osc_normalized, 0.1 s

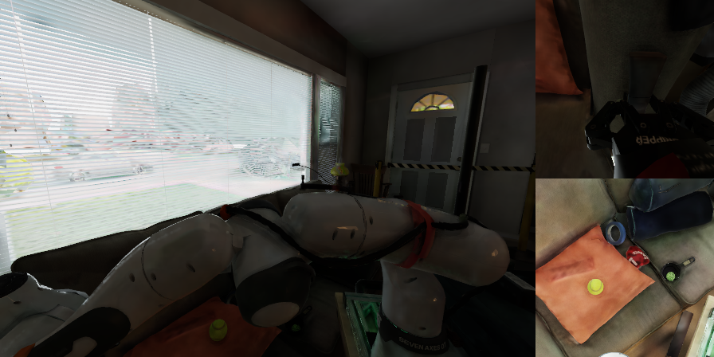R 826 171 272, 26 -11 -96, 45 89 2, 52. Camera 245 458 833, 15 -97 -17, -99 -15 -1

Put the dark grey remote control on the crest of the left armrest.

[0.001, 0.004, -0.006, 0.004, 0.002, 0.000, 0.74]
